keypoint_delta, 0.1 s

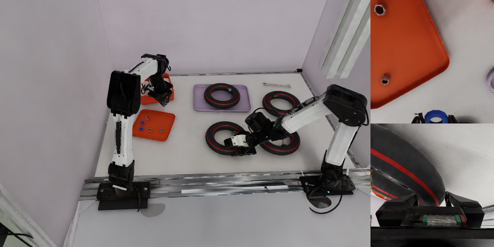R 208 910 745, -65 75 14, 20 35 -91, 43. L -93 811 947, 17 98 13, 64 -21 74, 19. Camera 939, 0 71 71, 100 0 0

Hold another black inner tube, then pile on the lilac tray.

R501502500504506492500499508 L549497457549476507547489530
